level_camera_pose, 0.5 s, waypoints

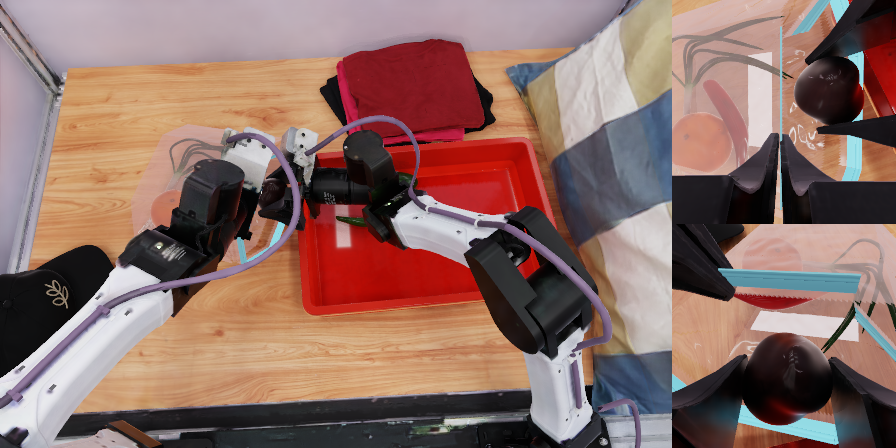R -110 750 383, -98 17 11, 12 3 99, 58. L -148 700 350, 11 59 80, 93 21 -29, 1. Camera 866, 0 92 40, 100 0 0
R473688346402517511512503599058 L463675338511559580593521471001

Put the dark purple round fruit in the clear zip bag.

R471685346401514509510501600017 L463675338511559580593521471000
